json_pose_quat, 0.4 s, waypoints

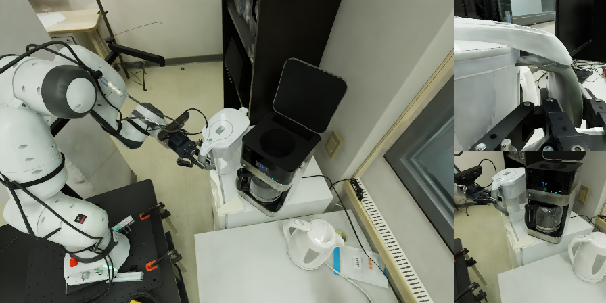R 421 116 231, 49 -87 -5, -87 -49 -7, 25. Camera 325 -369 943, 21 57 -80, 94 -35 0
{"arm": {"position": [0.421, 0.116, 0.231], "rotation": [0.326, 0.612, -0.387, 0.608], "gripper": 0.025}}

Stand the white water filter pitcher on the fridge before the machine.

{"arm": {"position": [0.444, 0.127, 0.219], "rotation": [0.332, 0.624, -0.374, 0.600], "gripper": 0.000}}
